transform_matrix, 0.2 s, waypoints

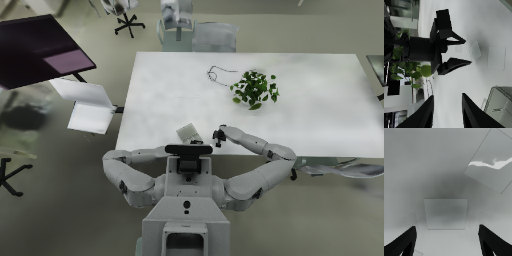R 447 -229 36, 1 0 -100, 22 98 0, 67. L 360 -72 146, 44 -84 -33, -29 22 -93, 30. Camera 1 -17 1339, 38 2 -92, 3 -100 -1
right matrix: -0.977 0.215 0.009 0.447 0.215 0.977 0.002 -0.229 -0.008 0.004 -1.000 0.036; gripper: 0.067
left matrix: -0.853 -0.288 0.436 0.360 -0.501 0.218 -0.837 -0.072 0.146 -0.933 -0.330 0.146; gripper: 0.030

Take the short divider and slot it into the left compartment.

right matrix: -0.976 0.217 0.005 0.446 0.217 0.976 0.003 -0.230 -0.005 0.004 -1.000 0.032; gripper: 0.068
left matrix: -0.853 -0.287 0.436 0.361 -0.501 0.218 -0.837 -0.072 0.145 -0.933 -0.330 0.147; gripper: 0.032
